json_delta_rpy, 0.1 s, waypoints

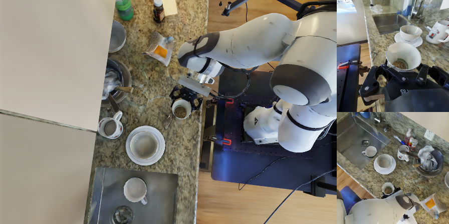R 390 -18 232, 29 79 -54, 94 -35 0, 88. Camera 431 149 1181, 1 -16 -99, -99 -10 0

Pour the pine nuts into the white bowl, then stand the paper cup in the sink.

{"arm": {"position": {"x": -2.3, "y": 1.7, "z": -7.1}, "rotation": {"roll": -1.3, "pitch": 0.7, "yaw": 0.7}}}
